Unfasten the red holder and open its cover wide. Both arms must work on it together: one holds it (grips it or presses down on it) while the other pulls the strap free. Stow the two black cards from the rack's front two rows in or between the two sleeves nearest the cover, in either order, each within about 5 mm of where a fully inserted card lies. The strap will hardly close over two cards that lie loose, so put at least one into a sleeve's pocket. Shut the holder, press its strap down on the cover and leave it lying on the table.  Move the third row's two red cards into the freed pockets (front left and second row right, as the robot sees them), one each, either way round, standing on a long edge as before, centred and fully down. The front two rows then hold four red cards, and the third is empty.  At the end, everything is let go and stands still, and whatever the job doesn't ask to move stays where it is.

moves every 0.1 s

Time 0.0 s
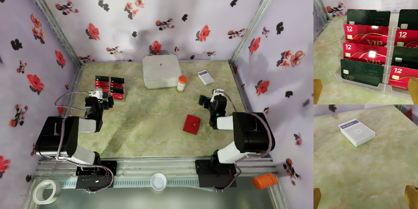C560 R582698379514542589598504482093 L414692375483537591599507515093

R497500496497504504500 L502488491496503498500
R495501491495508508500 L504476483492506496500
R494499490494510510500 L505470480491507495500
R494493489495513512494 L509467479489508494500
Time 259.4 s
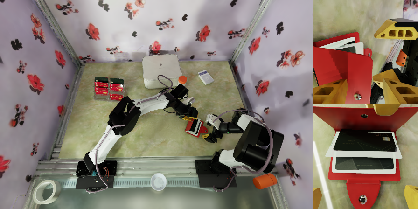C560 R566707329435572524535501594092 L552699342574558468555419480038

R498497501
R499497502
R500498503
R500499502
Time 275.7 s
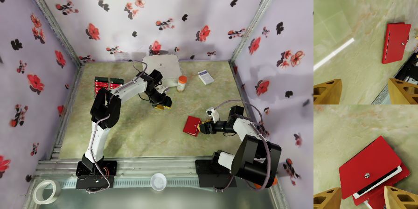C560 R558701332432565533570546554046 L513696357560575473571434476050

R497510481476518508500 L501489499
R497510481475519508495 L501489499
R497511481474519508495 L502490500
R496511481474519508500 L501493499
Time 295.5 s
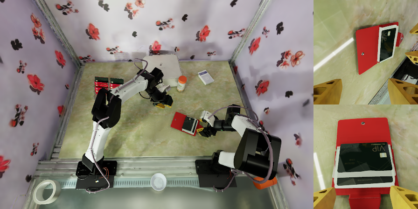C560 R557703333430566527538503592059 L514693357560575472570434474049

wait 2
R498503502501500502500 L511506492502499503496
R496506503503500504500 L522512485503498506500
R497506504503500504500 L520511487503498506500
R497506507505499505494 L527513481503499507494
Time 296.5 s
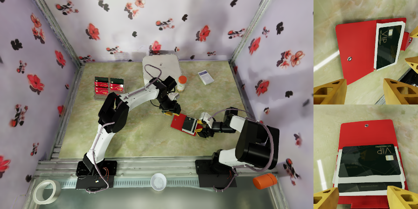C560 R554707332424559526537507593051 L526700348550583475578444472038

R497504509507500504500 L521512496504496505500
R499501509507500502500 L522509496505497504500
R501499509507500500500 L522508498505498504500
R501499508505500499500 L517506502504498502500
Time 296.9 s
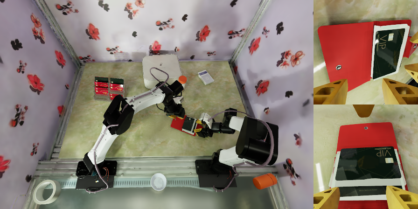C560 R553708333422556527536506593050 L531703345546586478581449472037

R501499506504500499500 L516507499503499503500
R501500505503500499500 L514508498503499503500
R501500504 L515507498503499503500
R500500502 L510506497502499503500
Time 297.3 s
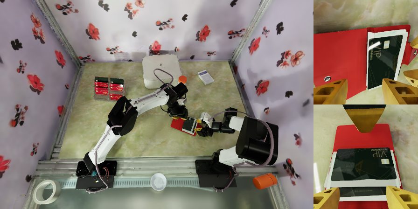C560 R554708334422556529536502593050 L535705345544587480582452471037

L509505497501499503500
L507505498501499503500
L508505497501499503500
L508507495501500503500
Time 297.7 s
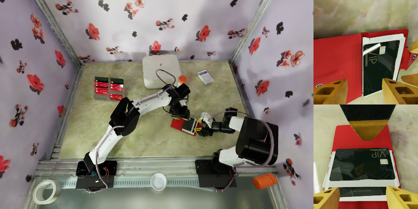C560 R554708335422556529536501593050 L538706345544588482583453471037

L508507494501500504500
L506506495501500503500
L503504496500500503500
L500503497
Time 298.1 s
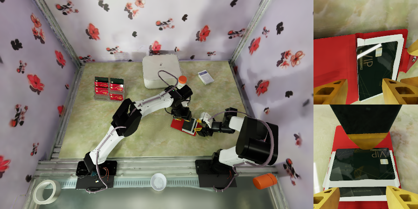C560 R554708335422556529536501593050 L540707344543589482583454470037

L500502498
L500503498
L500503498
L500503498
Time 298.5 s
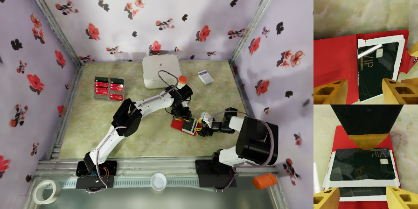C560 R554708335422556529537502593050 L540707344542589482584455470037

L500502498
hold
hold
hold
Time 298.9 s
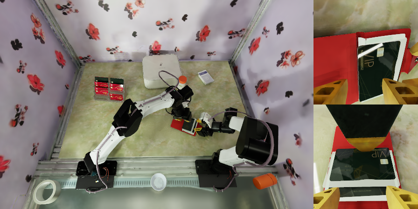C560 R554708335422556529537502593050 L540708343541590482584456470037

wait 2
R500502500 L502501499
R499504499 L503503498
R499506499 L505505497
R499507500 L506506496
R500507502 L505504498
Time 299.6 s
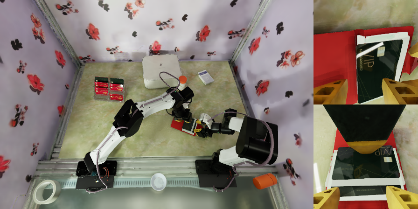C560 R553709334422556529537503593050 L541709342540590481585456470037

R500507503 L504501500
R500505503 L503499502
R500503503 L502499502
R500502502 L503500502
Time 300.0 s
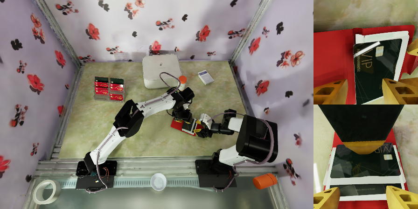C560 R553710334422555529537503593050 L541709341540590481585456471037

R500502502 L504500501
R500502502 L505500500
R500502501 L507500500
L508499500
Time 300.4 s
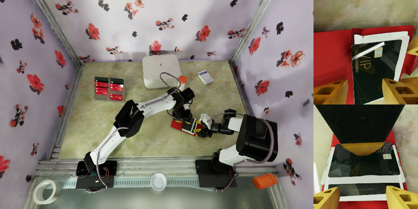C560 R554711334422555530537502593050 L541710341539590481585457471037

L507499500
L506499499
L505499499
L505500499
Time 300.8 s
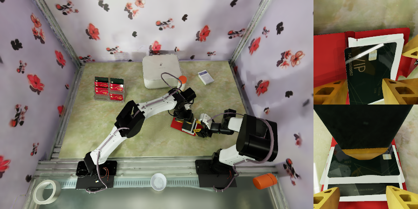C560 R553711334422555530537502593050 L543709341540590482585456471037

L506499498
L505499498
L504499498
L503498498
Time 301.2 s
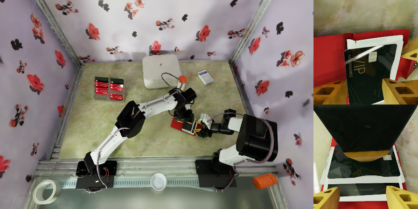C560 R553711334422555530537502593050 L544710341540590482585457471037

L503498498
L503499498
L503498498
L503499498
L503499498
L503499498
L503499498
L503499498
L502499499
L502499499
L502499499
L502499499
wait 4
L501498500
R500501500 L501497500
R499501501500501500500 L500497500
R498501501500502500500 L500496500
R497501501500503500500 L501496500
R497501502500504500500 L501496500
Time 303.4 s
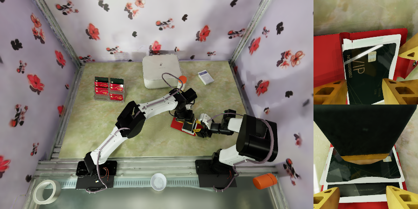C560 R553711334422555531539502592050 L544710341540590482585457470037

R497501502500503499500 L502496500
R498501501 L502496499
L501497499
L501497499
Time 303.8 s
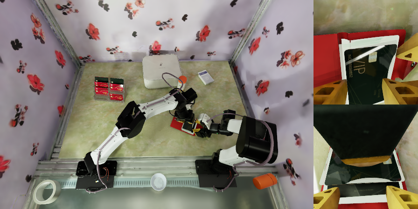C560 R553711335423554532540503592050 L544709341540590482585457470037

L501497499
L501497499
L501497499
L501497499
L501497499
L501497499
L501497499
L501498499
L501498499
L501498499
L501498499
L501498499
L501498499
L501498499
L501498499
L501498499
L501498500
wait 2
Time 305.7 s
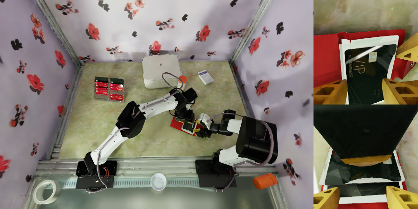C560 R553711335422554532540503592050 L544709341540590482585457471037

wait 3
R500499500
R500497500
R500495500
R500493500
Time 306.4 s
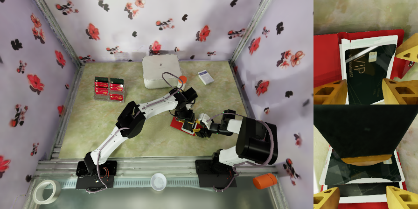C560 R553711335423555533540502592050 L545709341540590483585457471037

R501491500
R501490500
R502488500
R503487501 L499502501
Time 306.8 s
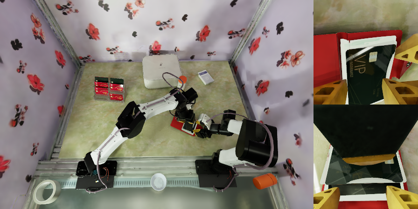C560 R553711333424557531540503591050 L545708340540590482585456470037

R505489502501499500508 L499502501
R507490503502497500508 L498502502
R510493504502497499513 L496503505
R511495504502497498509 L493504507501498502500
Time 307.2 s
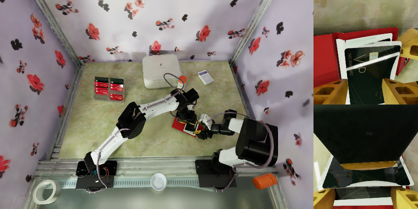C560 R554710332423558528538505592063 L547708339543588481583453469037

R508495504502498498505 L491504507501498503500
R506495504503499498500 L491505506501498504500
R506494505 L491505504501498504500
R506494506 L492505503501498504500
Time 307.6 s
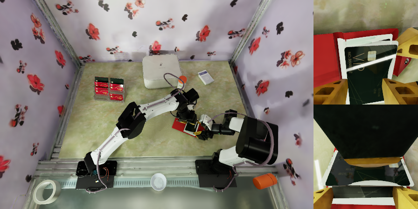C560 R554710332423558527536504593065 L547708339543588481583453469037

R506494506 L492505503501498504500
R506494506 L493504502501499503500
R505494506 L494503501
R503495505 L496501501
